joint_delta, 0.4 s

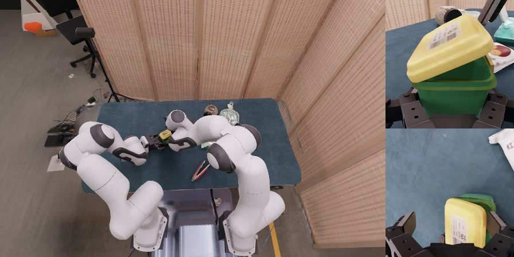R joints 32 30 6 -115 -19 168 65, 541 186 114, 34 22 -92, -75 -52 -40, 85. L joints 55 44 -33 -134 -92 130 129, 510 216 23, 56 -77 -29, -81 -59 0, 62. Camera -147 33 1242, 53 0 -85, 4 -100 2

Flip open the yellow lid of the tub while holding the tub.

R525484478454487540528501 L498504505484506501522460
